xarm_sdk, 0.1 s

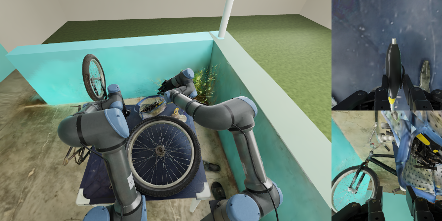R 826 15 185, 27 67 -69, -96 18 -21, 34. L 681 304 55, 2 0 -100, 4 100 0, 23. Camera -88 15 969, 67 -4 -74, -7 -100 -2
right.set_servo_cartesian([826.1, 14.6, 185.3, -163.1, 43.8, -88.5])
right.set_gripper_position(328)
left.set_servo_cartesian([681.3, 303.9, 55.3, 179.8, 1.1, 177.9])
left.set_gripper_position(223)

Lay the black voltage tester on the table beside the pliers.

right.set_servo_cartesian([800.0, -50.3, 204.5, -162.9, 43.9, -88.4])
right.set_gripper_position(331)
left.set_servo_cartesian([680.4, 305.2, 32.7, 179.9, 0.9, 177.9])
left.set_gripper_position(3)
